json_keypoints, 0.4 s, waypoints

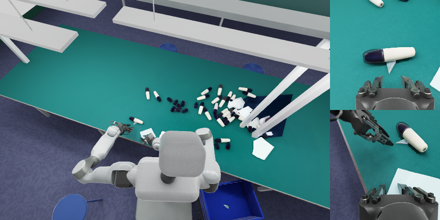R 405 228 12, 42 54 -73, 73 -68 -8, 29. L 501 334 32, 57 -30 -77, -47 -88 0, 43. Camera -115 21 1454, 49 0 -87, 3 -100 1
{"right": {"points": [353.8, 162.9, 99.6, 386.6, 244.5, 14.3, 422.6, 211.1, 10.4]}, "left": {"points": [433.5, 370.2, 123.9, 486.7, 306.4, 31.8, 516.1, 362.0, 31.8]}}

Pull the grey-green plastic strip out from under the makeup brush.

{"right": {"points": [354.0, 163.0, 99.0, 397.5, 234.7, 12.5, 412.1, 221.1, 10.9]}, "left": {"points": [433.3, 370.3, 123.7, 486.8, 306.7, 31.7, 515.9, 361.6, 31.6]}}
